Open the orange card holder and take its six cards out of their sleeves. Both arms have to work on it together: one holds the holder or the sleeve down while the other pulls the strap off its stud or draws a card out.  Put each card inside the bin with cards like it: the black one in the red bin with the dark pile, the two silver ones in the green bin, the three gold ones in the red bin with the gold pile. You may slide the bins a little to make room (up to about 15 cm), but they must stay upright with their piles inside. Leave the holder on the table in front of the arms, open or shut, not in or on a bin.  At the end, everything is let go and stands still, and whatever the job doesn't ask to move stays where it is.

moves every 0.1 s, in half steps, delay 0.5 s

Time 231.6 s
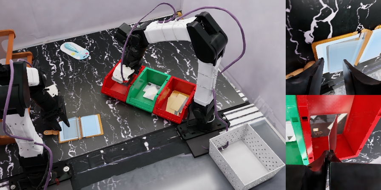C548 R488721482472596510411470535001 L426740427534594507590465525031

R499522508 L497530514
R502516507 L497530514
R502510507 L497530514
R502506507 L500530513
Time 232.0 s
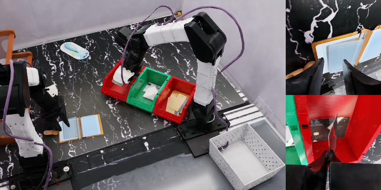C548 R488724483471595510411470535001 L426740427534594507590465525031

R502508505 L499530515
R502508505 L500530513
R503506503 L497530514
L497530514
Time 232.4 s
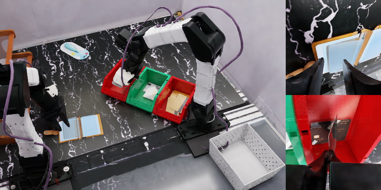C548 R487725483471595510411469534001 L426740427534594507590465525031

L497530514
L500530513
L500530513
L500530513
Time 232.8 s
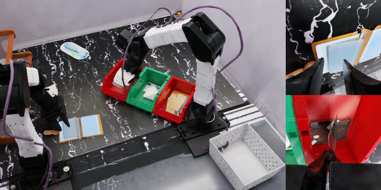C548 R488727483471595511411469534001 L426740427534594507590465525031

L497530514
L497530514
L497530514
L499530515
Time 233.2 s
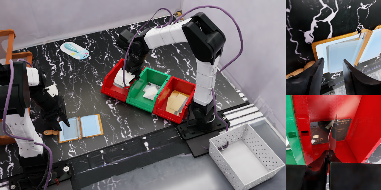C548 R488727484470595511411468532001 L426740427534594507590465525031

L499530515
R501498498500500500514 L499530515
R501498498500500500514 L497530514
R501498498500500500512 L497530514
L498530512
L500530513
L500530513
L500530513
L497530514
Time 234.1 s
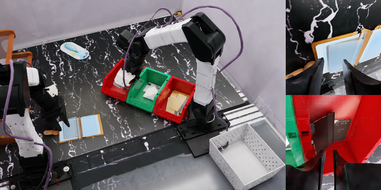C548 R488727484470595511411468532015 L426740427534594507590465525031

L497530514
R499468497 L497530514
R499438497 L500530513
R497412497 L500530513
R476406478501494509500 L500530513
R467422451500488513500 L497530514
R467448434496486511500 L497530514
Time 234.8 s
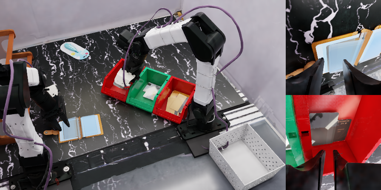C548 R488727484471595511411469532015 L426740427534594507590465525031

R461470421493484512500 L497520514
R457484420493486514500 L497508514
R455492419494486517500 L497500514
R455498415493484519500 L497490514
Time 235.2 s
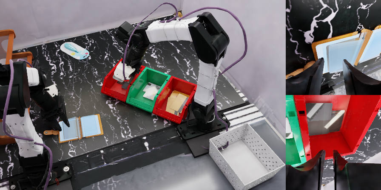C548 R487715482468594511411466530015 L426740427534594507590465525031

R450498417494486521500 L496482516
R446494422496486522500 L497474518
R442496421495486524500 L499476519
R440500420495486524500 L501480520
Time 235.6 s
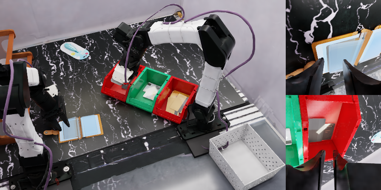C548 R482712469462592505410462522015 L426740427534594507590465525031

R441502423495488524500 L504486518
R441512425495488524500 L504490518
R440518426497488526500 L504490518
R440522431497488526500 L501490520
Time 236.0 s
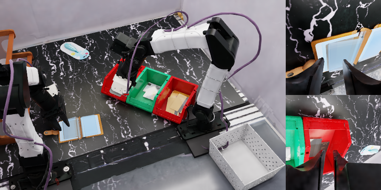C548 R477712455456590499411456513015 L426738427534594506590465525031

R442532433497490526500 L501490520
R438536438497490526500 L501490520
R439546441495492524500 L501490520
R442562449497494520500 L500492517
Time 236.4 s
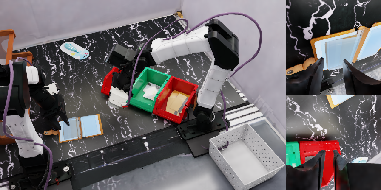C548 R471716443450586493413450506015 L426738427534594506590465525031

R446564456497496518500 L498496510
R451556467498498516500 L497500503
R455546483498500516500
R460534494501504515500
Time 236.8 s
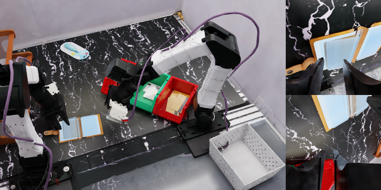C548 R466722432443581486418443500015 L426737428534594507590465525031

R466532500500504513500
R472530500501504509500
R476522502502504507500
R480522501502504507500
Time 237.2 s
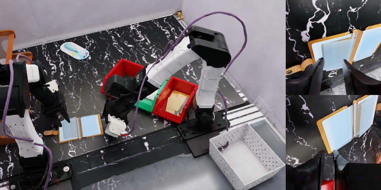C548 R463732425442579482420440497015 L426737429533594508591466525031

R484522503500504504500
R487526501500504504500
R487530501
R487530501
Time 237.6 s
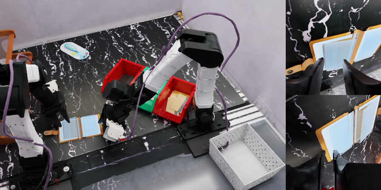C548 R461736425439578482422438497015 L426737430533594508591466525031

R487524501
R487516501
R487510501
R489508502
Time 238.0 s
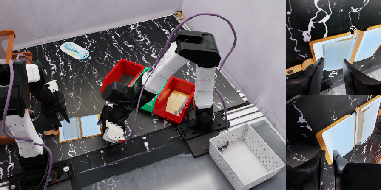C548 R460738425439577482422437498015 L426737430533594508591466525031

R489510502
R491512501
R493510502
R493506502
